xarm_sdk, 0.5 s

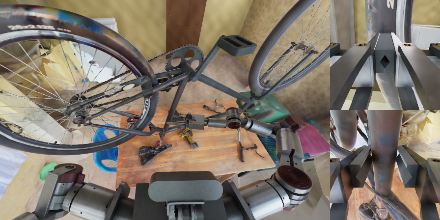R 390 8 382, 23 95 -21, 94 -27 -19, 31. L 238 425 912, 99 13 2, 3 -9 -100, 0. Camera -60 46 1019, 64 -1 -77, -1 -100 1
right.set_servo_cartesian([389.8, 8.0, 381.7, -137.5, -73.7, 32.6])
right.set_gripper_position(324)
left.set_servo_cartesian([237.6, 425.2, 912.5, -88.7, -5.1, -82.4])
left.set_gripper_position(0)

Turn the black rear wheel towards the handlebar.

right.set_servo_cartesian([389.5, 7.9, 381.7, -137.8, -73.8, 32.9])
right.set_gripper_position(203)
left.set_servo_cartesian([248.5, 396.8, 916.7, -89.2, -5.1, -83.1])
